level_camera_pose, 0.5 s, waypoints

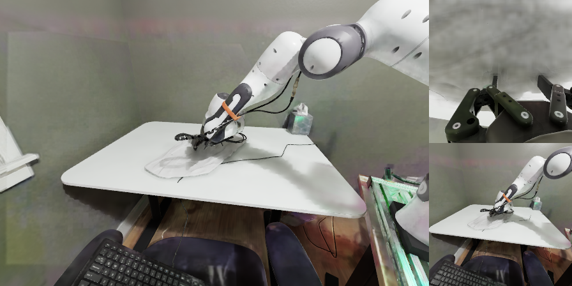R -73 421 847, -34 86 38, -76 -1 -65, 73. Camera 440, 0 42 91, 100 -1 0
R482605462466586538424499435073

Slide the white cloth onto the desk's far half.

R461606466465584542423500436073
